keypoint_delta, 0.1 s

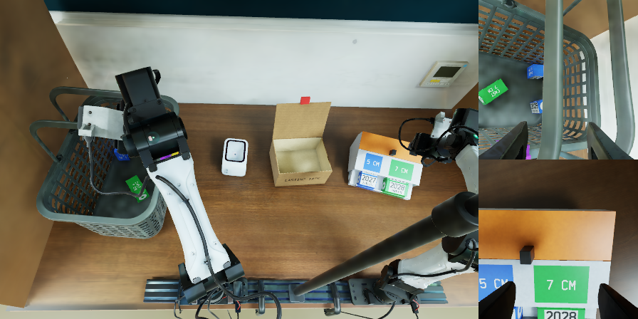R 610 725 516, 15 82 55, 97 0 -26, 60. L -229 492 390, -59 62 51, 5 -61 79, 43. Camera 940, 3 84 54, 100 -4 0

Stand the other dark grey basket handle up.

R500500500504499499495499501 L510490491495489505494497500
